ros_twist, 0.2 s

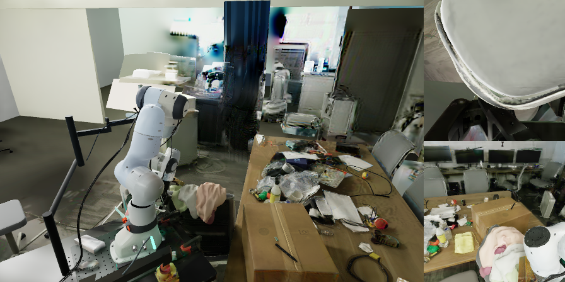R 139 258 281, -40 -11 -91, 25 -97 1, 61. Camera -205 -900 1215, 48 78 -41, 85 -52 0

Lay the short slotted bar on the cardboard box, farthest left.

twist: {linear: {x: -0.001, y: 0.001, z: -0.007}, angular: {x: 0.00, y: 0.00, z: 0.00}}
gripper: {position: 0.060}
